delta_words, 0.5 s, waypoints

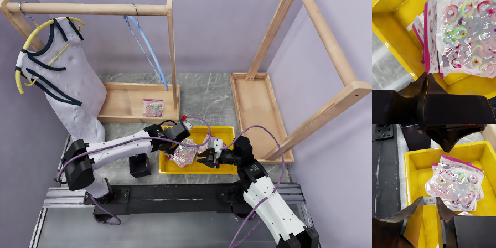R 70 787 255, -96 24 16, 17 0 99, 19. L -62 822 320, 14 90 42, 80 14 -58, 3. Camera 936, 1 88 47, 100 -1 0

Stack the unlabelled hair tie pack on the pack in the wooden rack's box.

R right 0 close 11 L right 1 down 1 near 3 tipright 1
